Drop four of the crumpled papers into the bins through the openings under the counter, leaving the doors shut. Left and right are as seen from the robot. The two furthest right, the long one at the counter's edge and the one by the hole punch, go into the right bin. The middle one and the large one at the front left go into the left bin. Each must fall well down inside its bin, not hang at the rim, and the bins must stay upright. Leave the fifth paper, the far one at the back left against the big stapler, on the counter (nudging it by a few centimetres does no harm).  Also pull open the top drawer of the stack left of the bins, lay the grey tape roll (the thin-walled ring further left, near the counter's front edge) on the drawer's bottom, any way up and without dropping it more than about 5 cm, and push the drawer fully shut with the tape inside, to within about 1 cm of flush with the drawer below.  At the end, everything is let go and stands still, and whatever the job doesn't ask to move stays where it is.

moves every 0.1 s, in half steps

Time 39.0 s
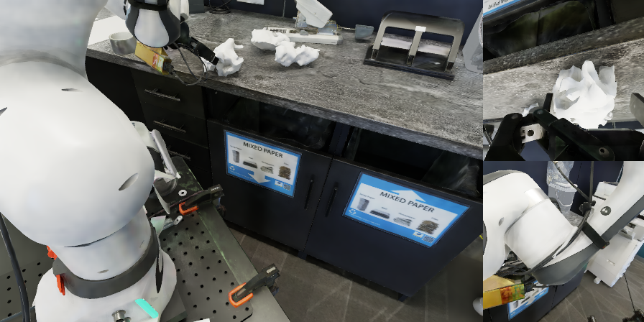C545 R476593453553570548433500574088e474470340

R490522505
R487512499
R487510496
R490510493
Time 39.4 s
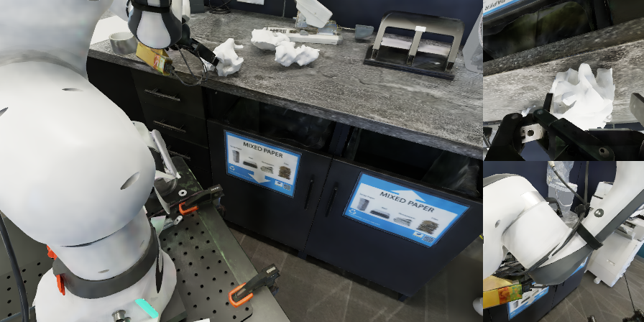C545 R475594454553570548433499574088e475471341

R493508493
R495506493
R498504493
R500504494
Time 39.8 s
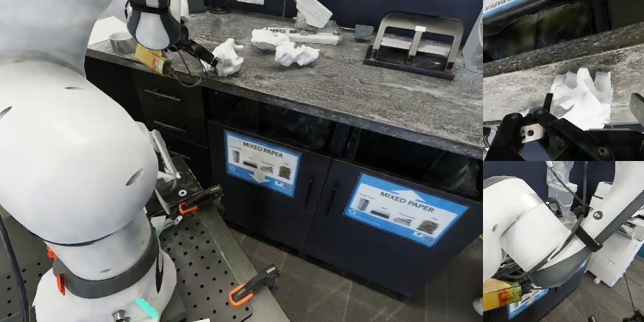C545 R475595454553570548432500574088e474471342

R500502494
R500502494
R497502494
R498500496
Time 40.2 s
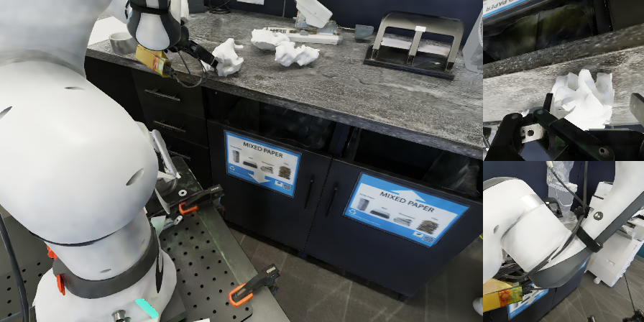C545 R475595453553570548432501574088e474471342

hold
hold
hold
hold
hold
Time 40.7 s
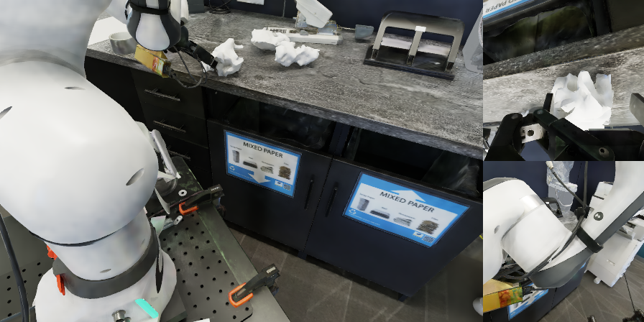C545 R474596453552571548432500573088e474471342

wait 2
R501496499
R503498500500500500460
R503498500500500500460
R503500500500500500460
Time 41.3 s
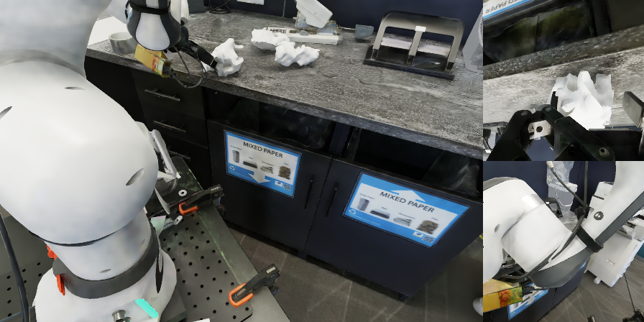C545 R475596453552571548432500574071e474471342

R504500501500500500460
R503502500500498500460
R501502501500498500460
R503504503501498499460
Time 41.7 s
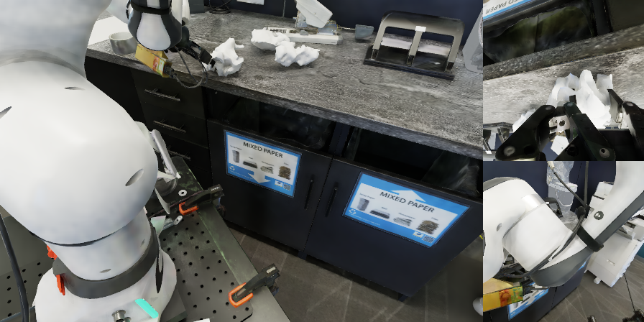C545 R475596453552571548432500574040e474471342

R503504503501498499461
R503474503501498499461
R500446503501498499461
R500424503
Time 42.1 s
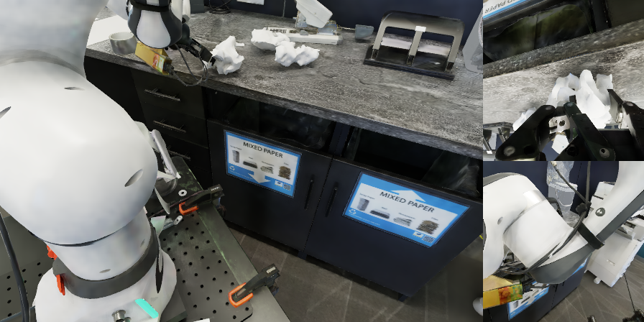C545 R475593454551571548433498574040e473470340

R500410500
R500432497498496496490
R500460492497496494490
R501488490496496496490
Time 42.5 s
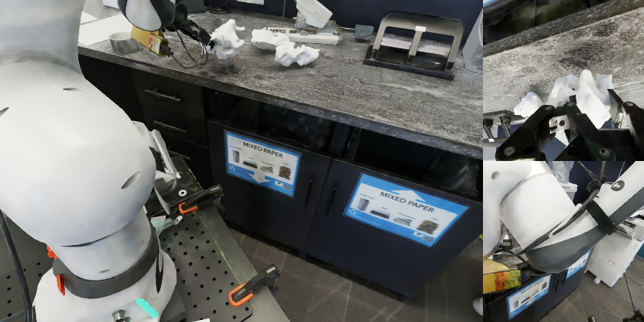C545 R475582454552570549433497574040e468466334

R500502492496496496490
R500506494494496497490
R499506499494496497490
R499504499
